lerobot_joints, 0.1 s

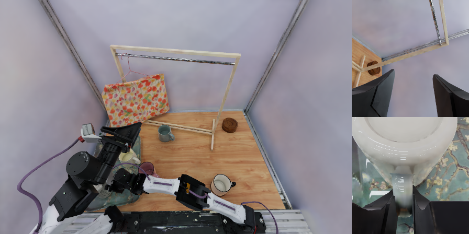R joints 74 151 123 3 -13 -7, 155 374 58, 2 91 -42, 100 -1 1, 17. L joints -40 46 66 -12 -23 -64, 243 151 478, 95 -29 13, -22 -32 92, 56. Camera -55 1 873, 66 1 -75, -1 -100 -3
{"right_j1.pos": 74.1, "right_j2.pos": 151.0, "right_j3.pos": 122.7, "right_j4.pos": 2.6, "right_j5.pos": -13.3, "right_j6.pos": -6.8, "right_grip.pos": 19, "left_j1.pos": -39.9, "left_j2.pos": 45.8, "left_j3.pos": 66.0, "left_j4.pos": -12.3, "left_j5.pos": -22.8, "left_j6.pos": -64.4, "left_grip.pos": 63}

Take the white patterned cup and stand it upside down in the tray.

{"right_j1.pos": 74.4, "right_j2.pos": 151.2, "right_j3.pos": 123.0, "right_j4.pos": 2.6, "right_j5.pos": -13.8, "right_j6.pos": -6.4, "right_grip.pos": 0, "left_j1.pos": -39.9, "left_j2.pos": 45.7, "left_j3.pos": 66.0, "left_j4.pos": -12.3, "left_j5.pos": -22.8, "left_j6.pos": -64.4, "left_grip.pos": 63}
